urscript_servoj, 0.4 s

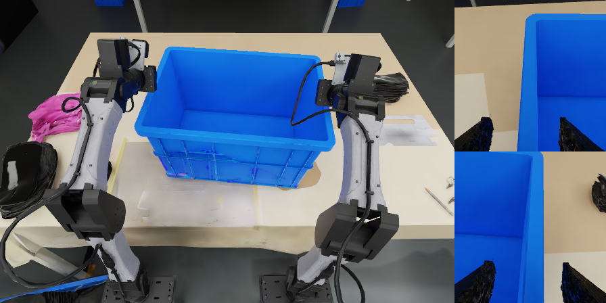R joints -14 97 106 -42 -7 -6, 478 -324 356, 84 -9 -54, -9 -100 2, 50. L joints -1 106 119 -43 3 3, 530 209 369, 86 -7 -50, -10 -99 -3, 49. Camera -81 -23 849, 57 -1 -82, -1 -100 1
servoj([-0.2363, 1.6866, 1.8563, -0.7377, -0.1159, -0.1026]) # right
rq_move(120) # right
servoj([-0.0248, 1.8557, 2.0769, -0.7423, 0.0484, 0.0537]) # left
rq_move(121) # left

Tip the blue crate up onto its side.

servoj([-0.2436, 1.6492, 1.8545, -0.7185, -0.1213, -0.0752]) # right
servoj([-0.0377, 1.8324, 2.0650, -0.7354, 0.0497, 0.0287]) # left
rq_move(120) # left
